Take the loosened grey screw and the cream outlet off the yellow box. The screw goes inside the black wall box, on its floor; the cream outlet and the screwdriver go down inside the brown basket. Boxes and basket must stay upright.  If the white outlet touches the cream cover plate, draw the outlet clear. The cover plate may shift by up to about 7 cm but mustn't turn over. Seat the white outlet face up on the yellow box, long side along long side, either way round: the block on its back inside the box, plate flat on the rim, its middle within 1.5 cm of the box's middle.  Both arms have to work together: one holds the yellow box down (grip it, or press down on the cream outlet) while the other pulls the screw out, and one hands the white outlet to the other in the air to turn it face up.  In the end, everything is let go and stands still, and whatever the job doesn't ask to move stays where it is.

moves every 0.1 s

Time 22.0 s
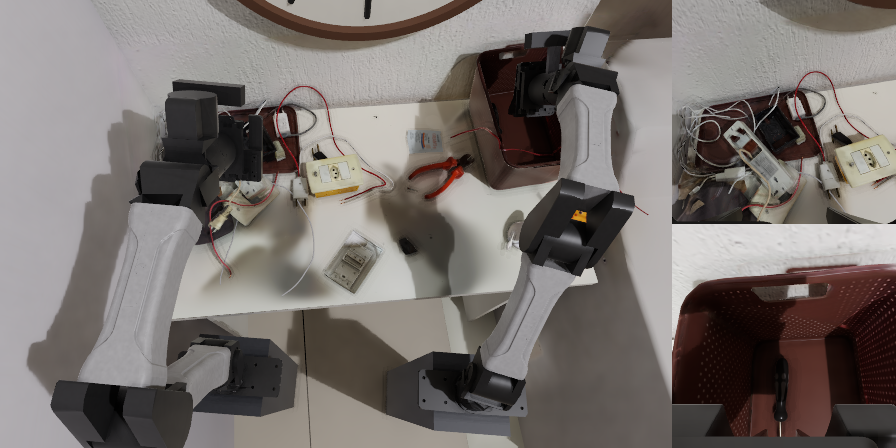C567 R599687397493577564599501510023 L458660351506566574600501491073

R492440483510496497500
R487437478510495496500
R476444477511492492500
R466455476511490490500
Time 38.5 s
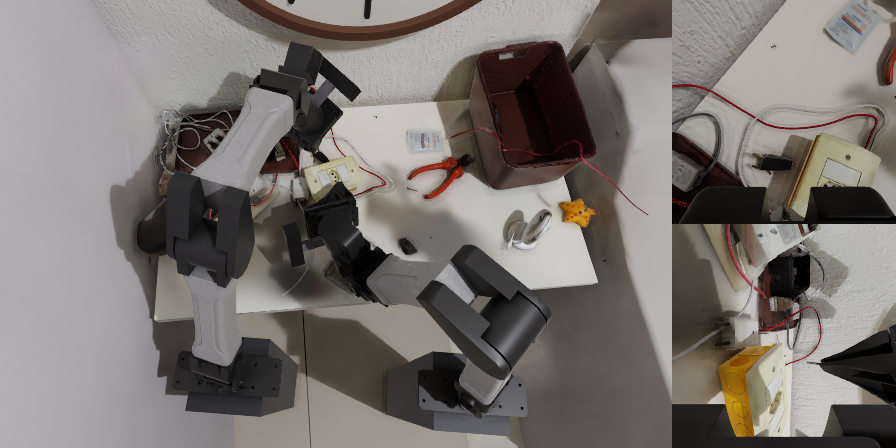C567 R503696355468536588494407536023 L491691374535589531567500426003

R506529496495497493500 L488502488499503498497
R506528496495497493500 L488499492500503498497
R506524496495498493500 L490497494500503498497
R503516497497498496500 L492498495500503498497
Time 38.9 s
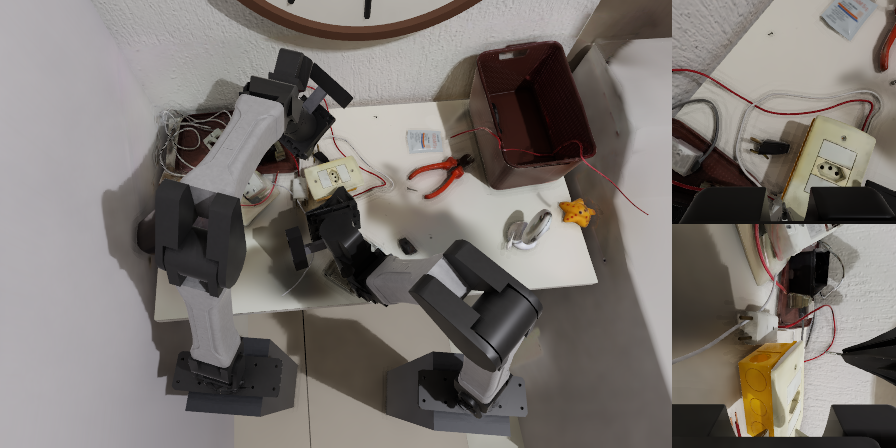C567 R505702355469540586489409539023 L487690371535589531566500425003

R501508498 L493499495500502498497
R501505499 L492500495500502498497
R501503500 L492500495500502498497
R501502500 L494500498500502498497
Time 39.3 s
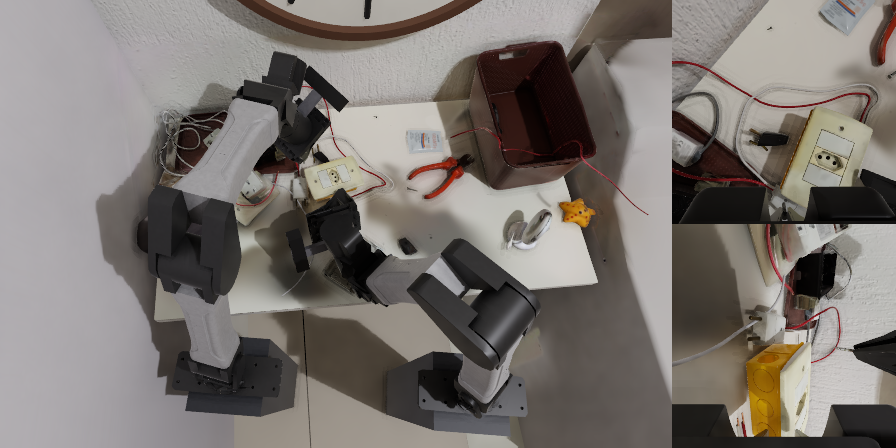C567 R505703354468541585488409540023 L486690368535588531566500425003

R501502500 L496500500500502498497
L498501501500503498497
L498502501500502498497
L498502501
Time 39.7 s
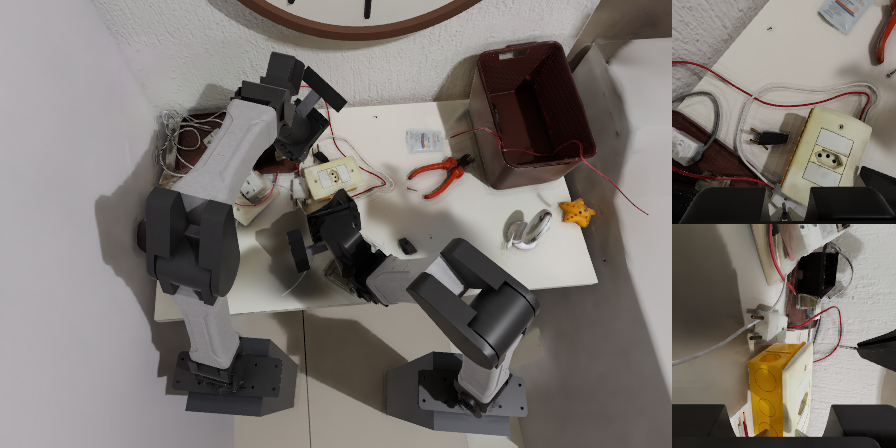C567 R505703354468542585488409540023 L485690368536588531566500425003

L498502501
L498501501
hold
hold
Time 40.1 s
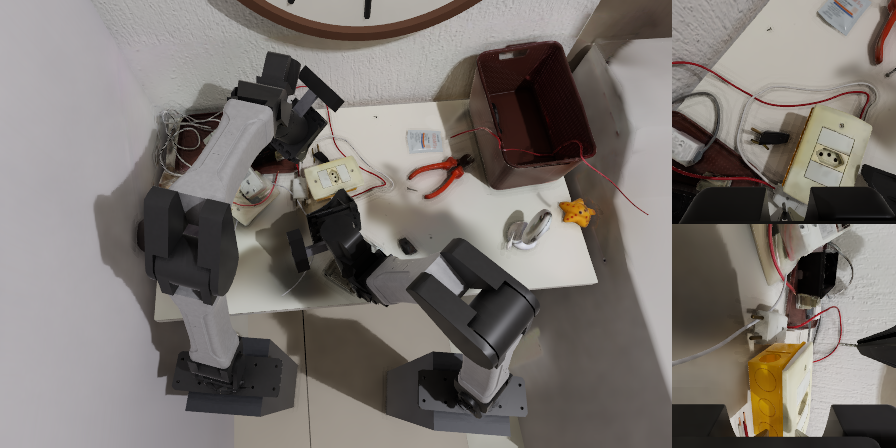C567 R505703354468542585488409540023 L485690368537588531565499424003

hold
hold
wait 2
L494501504501492500497
L488501509503485499497
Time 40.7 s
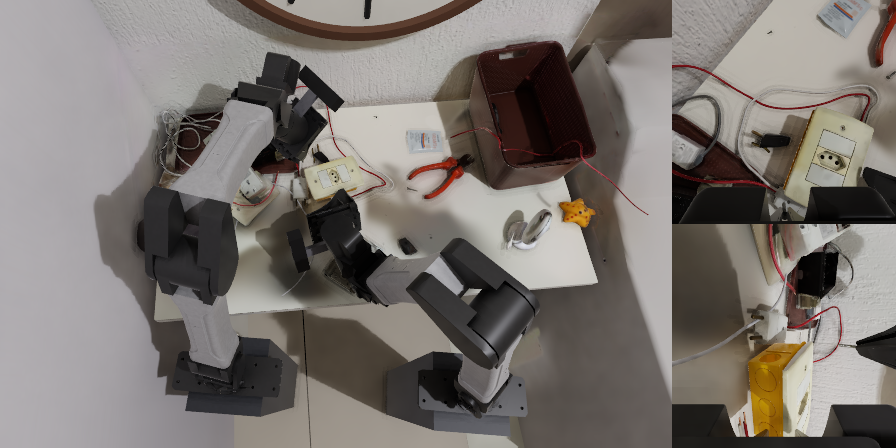C567 R505703354468542585488409540023 L485690370538587533566499425003

L482500511504478499497
L478497511504473499497
L477496511503471499497
L477497510503471499497
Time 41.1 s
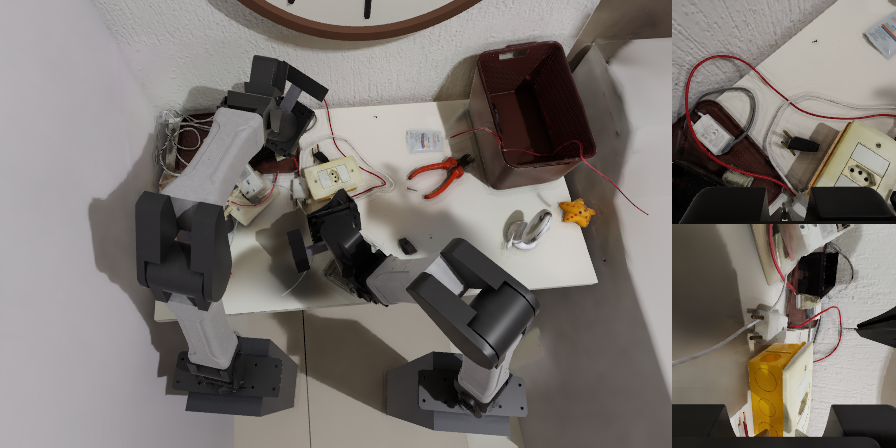C567 R505703354468542585488409540023 L479690374531583546581502442003

L477499511503470499497
L477500510503470499497
L477499511504470499497
L476498511504469499497
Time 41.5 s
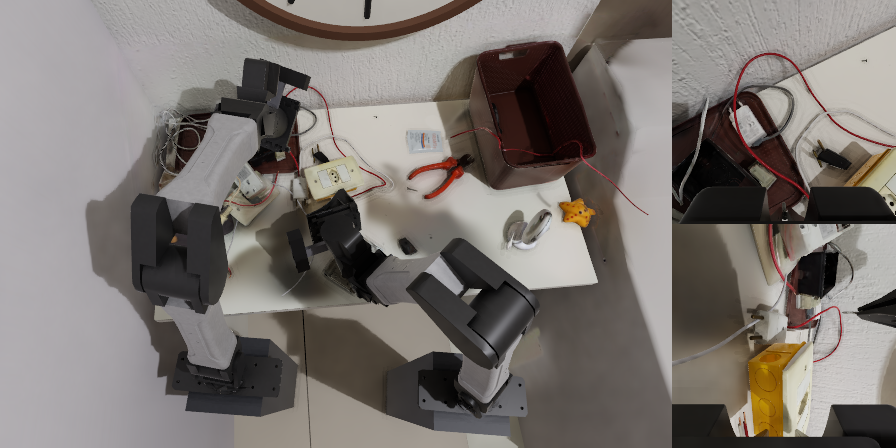C567 R505703354468542585488409540023 L473691378519580556593502464003

L475497511504469499497
L475497512505469499497
L475497512505469499497
L475499512505469499497
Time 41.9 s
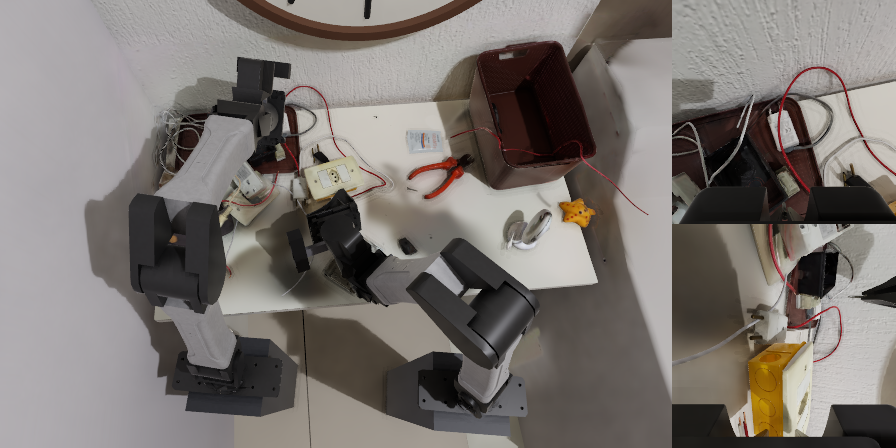C567 R505703354468542585488409540023 L467690382504577564600503490003

R499500502502501501500 L475502512505469499497
R499499504504501501500 L475505513505469498497
R498500504505501501500 L476519513503472499497
R499500504504502500500 L478530513502476499497
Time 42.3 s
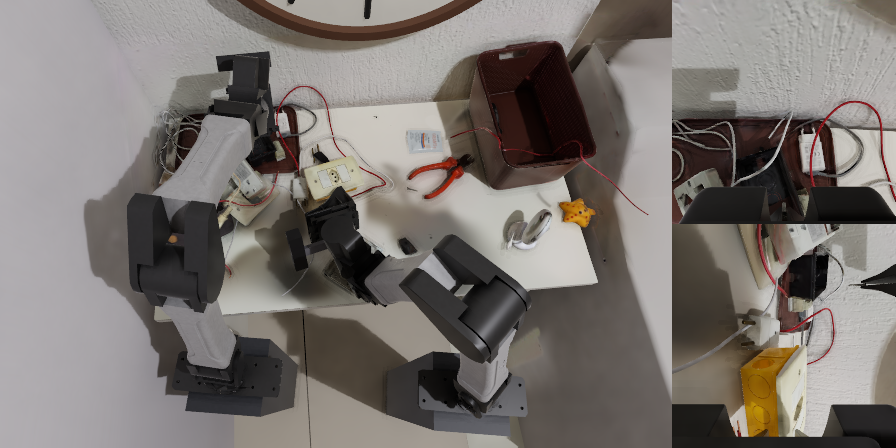C567 R504703356467537587491407536023 L461688388489571570599500516003

R501501503503502499500 L484535508499482500497
R501499503503502499500 L488539501496488500497
R500496503504502500500 L492536501496492500497
R501497503504502499500 L494532501497494500497
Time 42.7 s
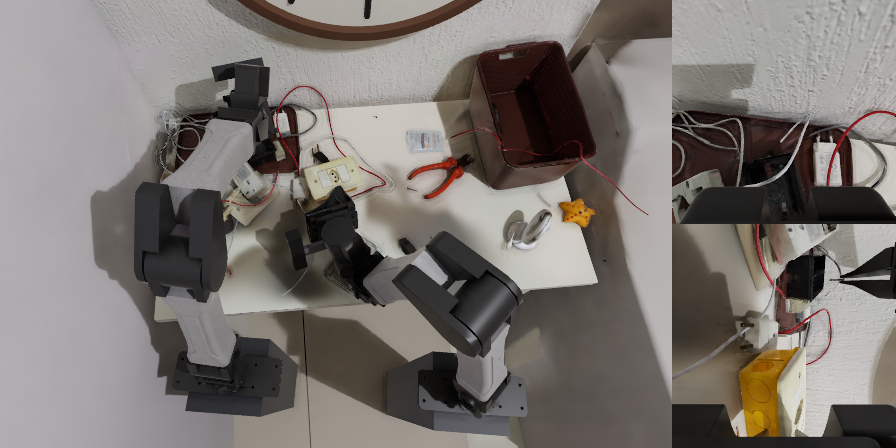C567 R503704356467534588492406533023 L458695389483570569597499525003

R501498503503502499500 L494531500496495501497
R501498502502502499500 L495530499496496501497
R501497502502502499500 L496525499496496501497
R501496503503503499500 L496525498496496501497
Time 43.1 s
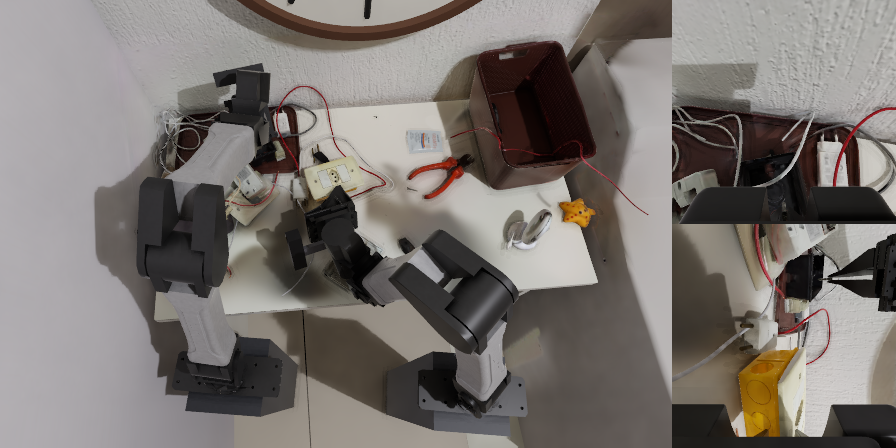C567 R503704357467533588492406532023 L458699390482570569597499526003

R501496503504503500500 L496524499496496501497
R500496504504503500500 L496526498496496501497
R499496504504502500500 L496527498496497501497
R499496503503502499500 L496525497496497501497
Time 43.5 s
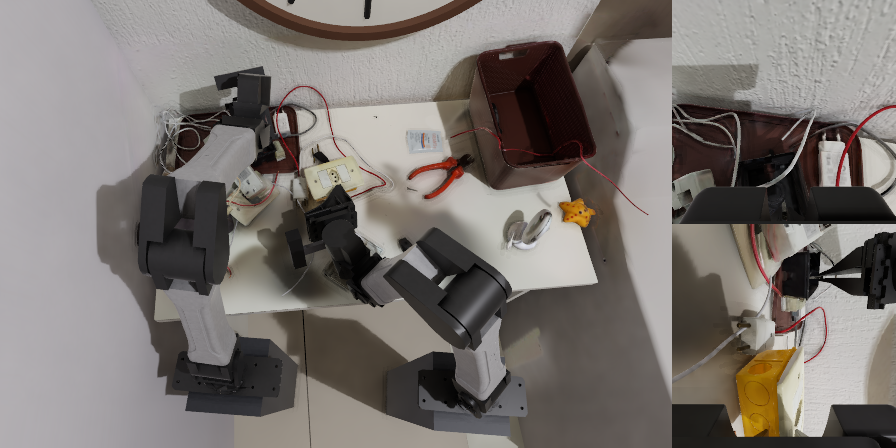C567 R503704357467530590494405530023 L458701390482570569597499526003

R499495503502502499500 L496522497496497501497
R499494502 L497519498496497501497
R499494502 L497517498496497501497
R499494502 L497517498496497501497
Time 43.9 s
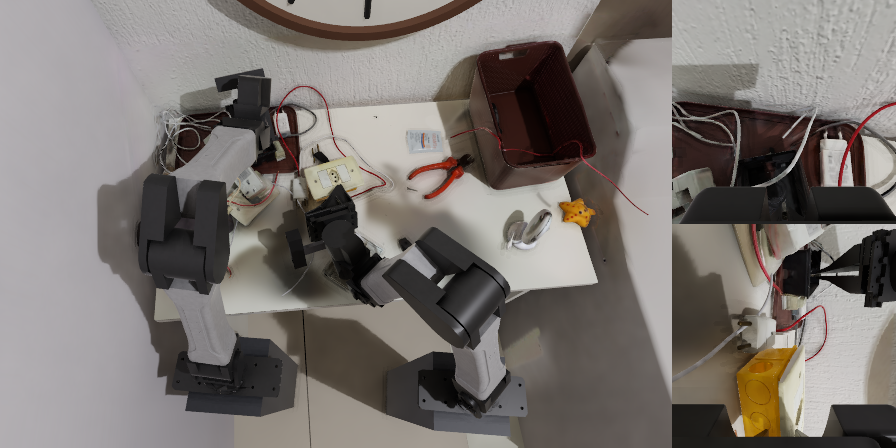C567 R504704357468530590493405529023 L458702390482571568596499526003

R498494502 L497517498496497501497
R497494502 L497513499497497501497
R497495502 L498506500
R497497501
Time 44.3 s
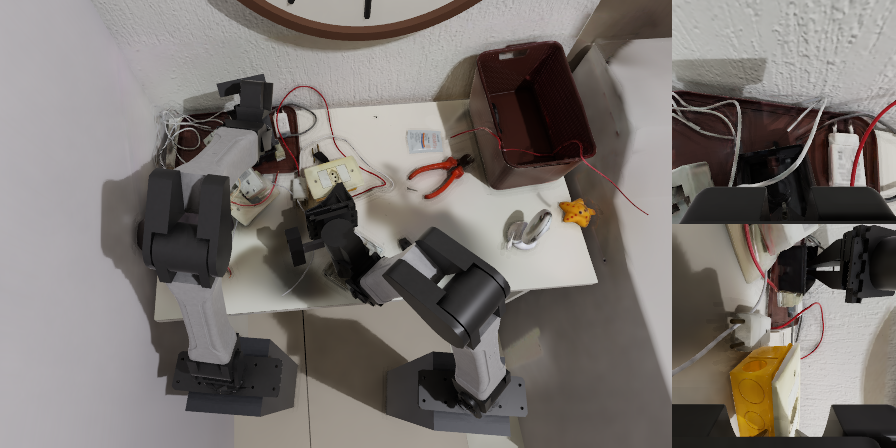C567 R504703358470529591494404528023 L457707389480573566596501528003

R498498500 L500498501
L500498501
L501498502
L501498502
L501498502
L501498502
L501498502
L501498502
L501498502
L501498502
L501498502
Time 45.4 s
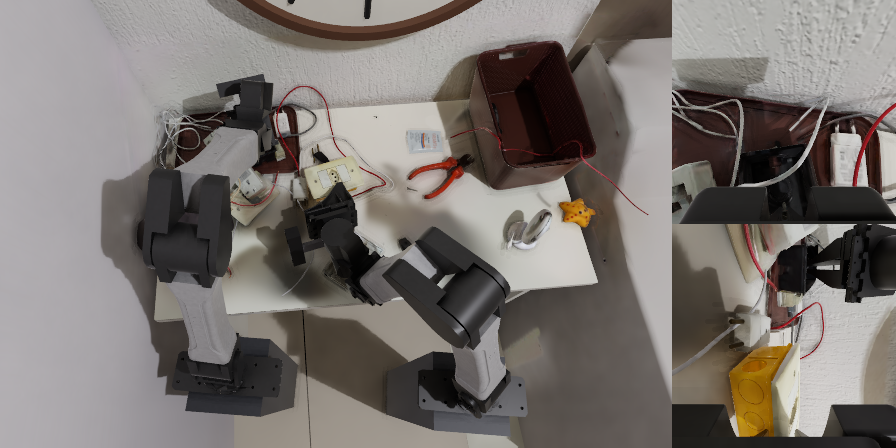C567 R504703358470529591493404528023 L457707389479573565596501529003

L501498501
hold
hold
hold
R500495501501500500491 L500499500500500500514
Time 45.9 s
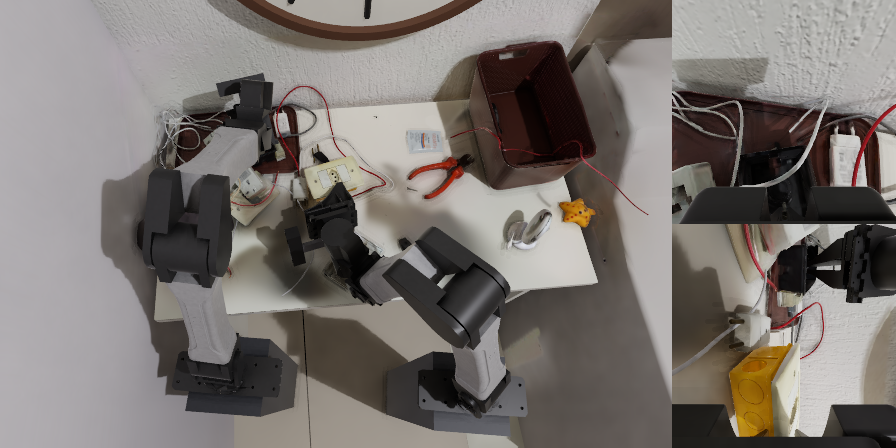C567 R504703358470529591493404528021 L457706389479573566596501529003

R500491501501500500491 L500499500500500500508
R499488501501500501482 L501499500500500500507
R499484502501500501490 L501500501501500500495
R499484502501500502492 L500500500501500500505
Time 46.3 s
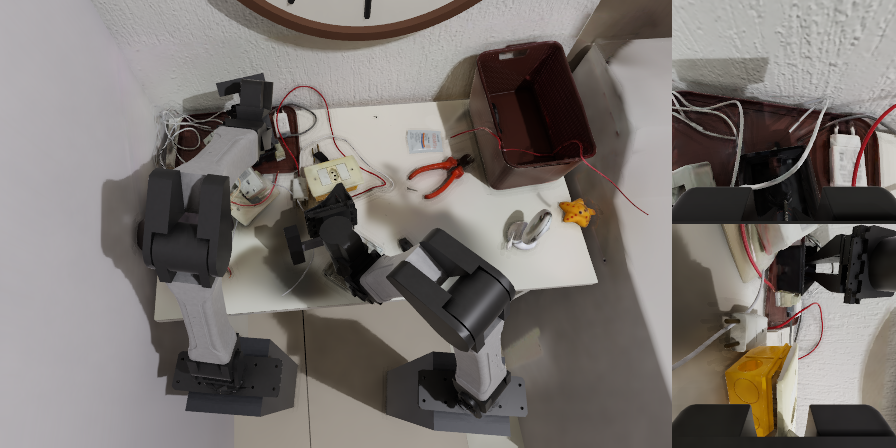C567 R504701359470530591492405529007 L457706389479573566596501529012

R500490501501500502493
R500494500501500502494 L500492500
R500496500 L500485500
R499488503 L500478500
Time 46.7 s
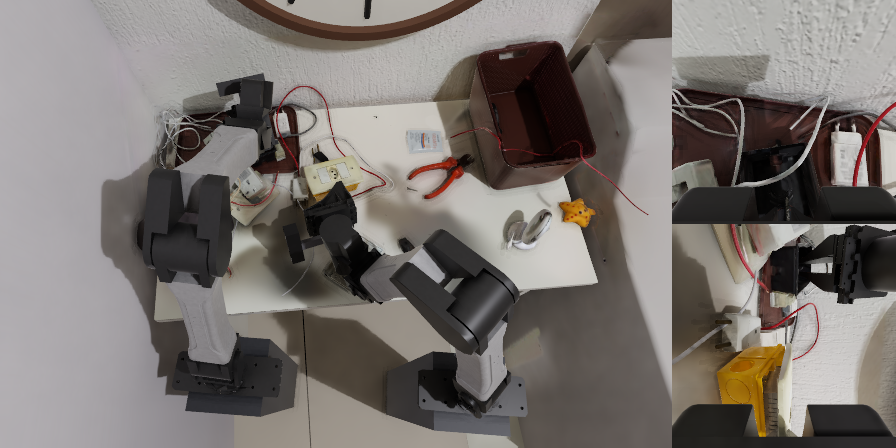C567 R504700359470529591493404529006 L457706389479574564596502529011

R498480506 L501470503
R498469505 L501465504503500499500
R497461503502499503495 L501461504504500499500
R498458502502499503495 L501458504505500499500
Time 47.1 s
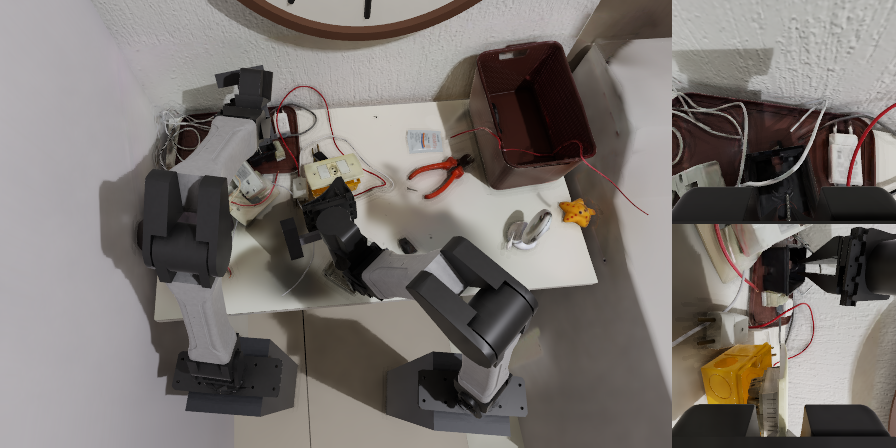C567 R503695359471532590490405531005 L457702388479576562596503529011

R497455504503499504495 L501457504506500499500
R497465504504499504495 L501464503506500499500
R497477503504499504495 L501471503506500499500
R499490502 L500479501505500499500
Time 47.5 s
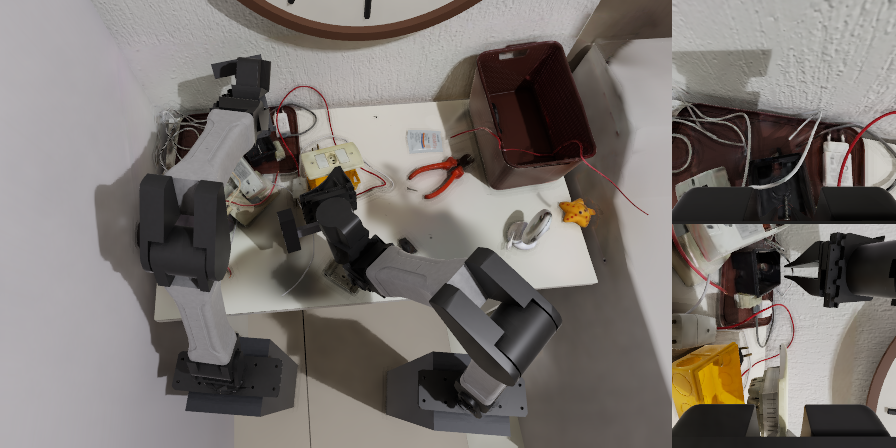C567 R503686360470530591492405529005 L457696389479574563596502529011

R499494502 L500482500504500499500
R499494502 L500482500504500499500
R499494502 L500482500504500499500
R499494502 L500484500503500499500
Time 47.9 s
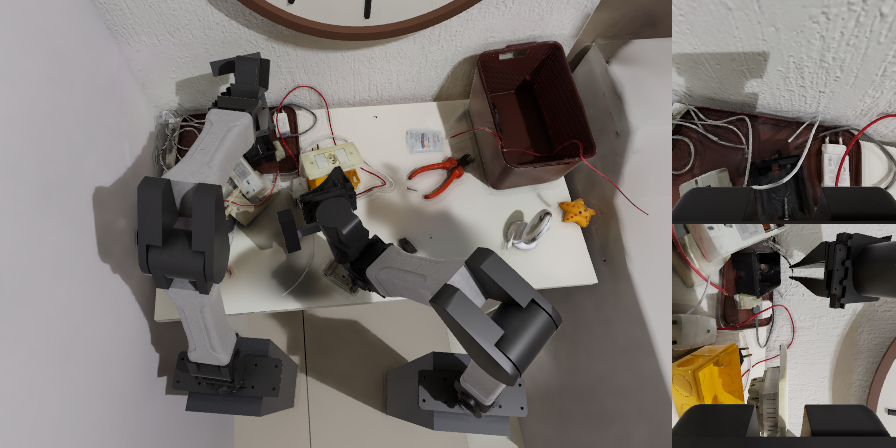C567 R503686359470530590492405529005 L457694390479574564596502529011

R500494502 L500490500
R501494502 L501496500
R501494502
R501495501
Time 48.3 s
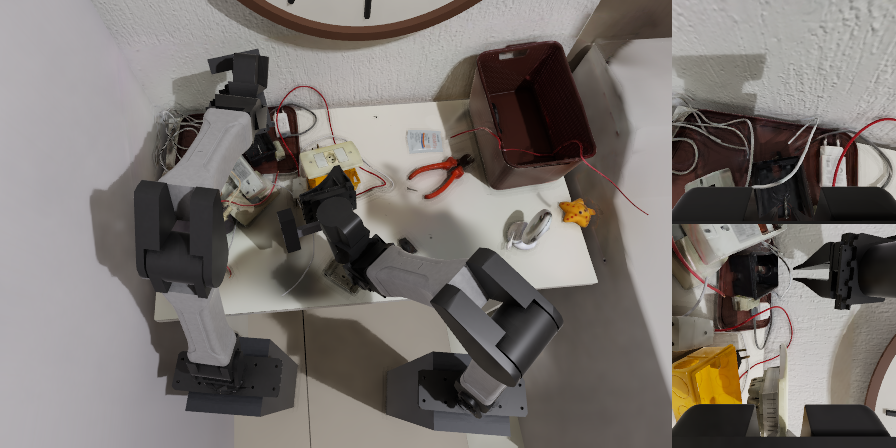C567 R502685360469529590493404528005 L457691389479573566596501529011

R501497501
hold
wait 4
R510490503497503501495 L505499495499507501500
R521480505495505503495 L509497489498513503500
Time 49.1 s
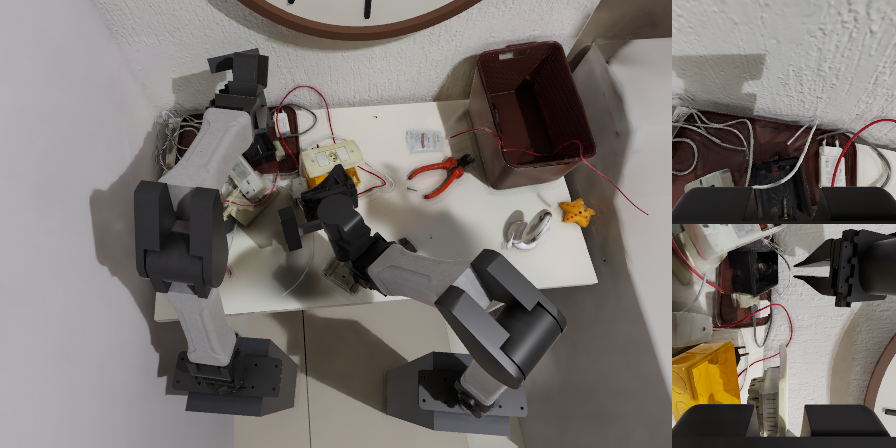C567 R504684360470532590492405530005 L457691390480572566596501528011

R525474507496506505495 L511496486497515504500
R526470508496506508495 L512498480496518505500
R525475507494505507495 L513505476494521506500
R523482505493505507495 L514511475492521506500
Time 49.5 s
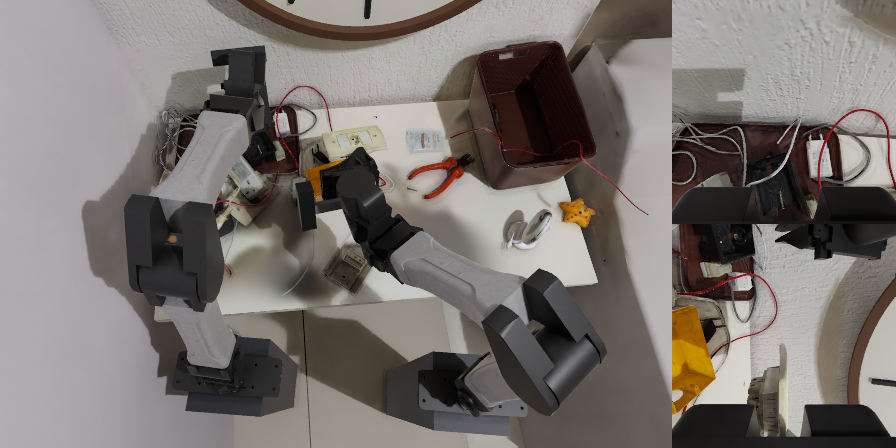C567 R514672363476534591498406534005 L460685387488571569599503514011

R522481505494505508495 L515512474492521507500
R524479506493505508495 L516511474492522507500
R522481505493505507495 L514511475493521507500
R524479507494506508495 L514510476493522507500
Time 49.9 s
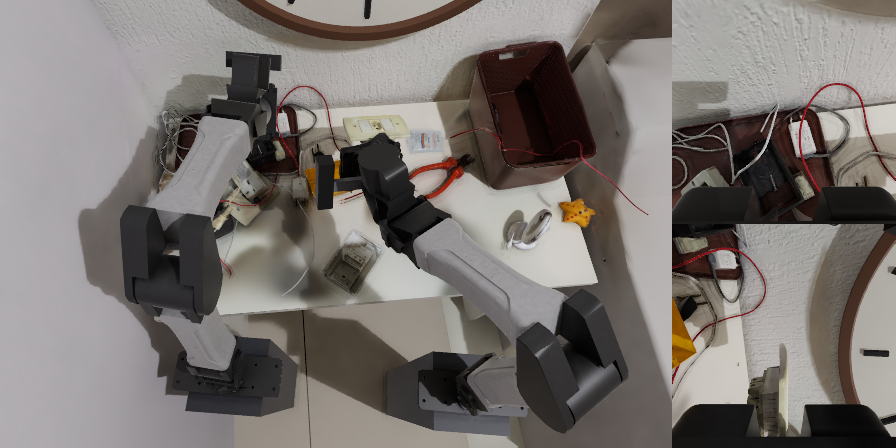C567 R524664366481539590504409540005 L464684382498574567600507495011

R525480507493506508495 L514511475493522507500
R524485506493505508495 L514512476494521507500
R526485507494505508495 L515512475494521507500
R528486507493505508495 L515512474493522507500
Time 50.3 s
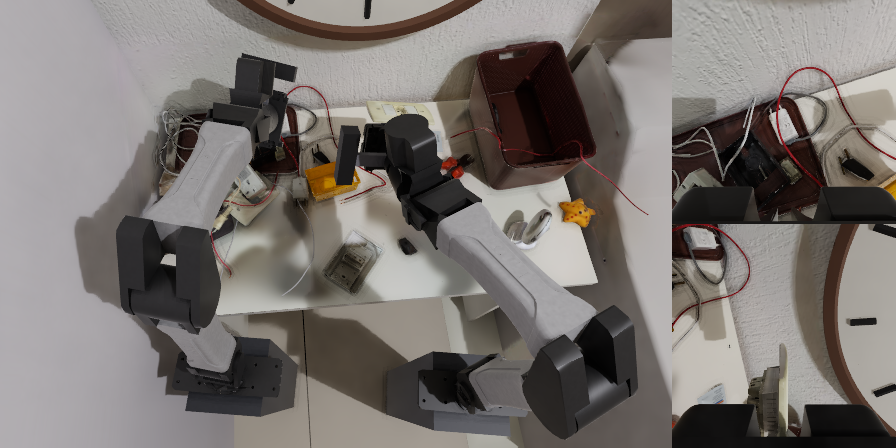C567 R534657368485544589512412545005 L468683377507576564597511477011

R525489506493505507495 L513513476493521507500
R527490507493505508495 L513513476494521506500
R530492508493505508495 L513514475494522507500
R527495508493505508495 L513514476494521506500
